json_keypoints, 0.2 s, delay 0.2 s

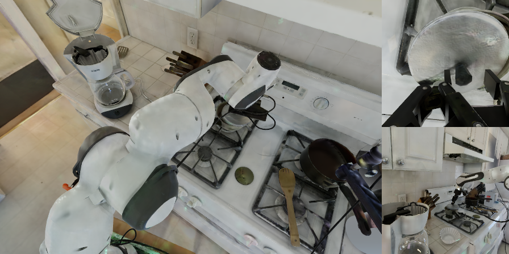R 709 -256 123, 27 10 -96, -11 99 7, 48. Camera 133 -242 779, 52 19 -83, 35 -94 0
{"arm": {"points": [676.4, -267.9, 237.4, 712.9, -289.6, 120.1, 705.3, -221.8, 125.2]}}

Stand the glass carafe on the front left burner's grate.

{"arm": {"points": [677.1, -267.6, 240.7, 713.6, -289.2, 123.3, 706.0, -221.4, 128.4]}}
